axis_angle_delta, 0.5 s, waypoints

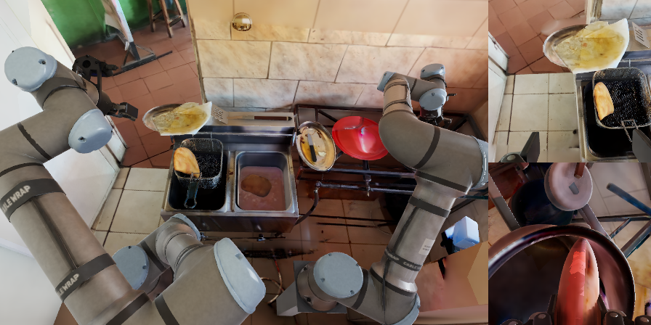R 600 -844 981, -28 -41 -87, -49 -72 50, 37. L 373 343 1291, 48 -1 -88, -3 -100 -1, 87. Camera -145 -25 1835, 56 0 -83, 2 -100 1

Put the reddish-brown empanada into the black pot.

right position: -0.1 -0.3 -0.9; gripper: 3.6
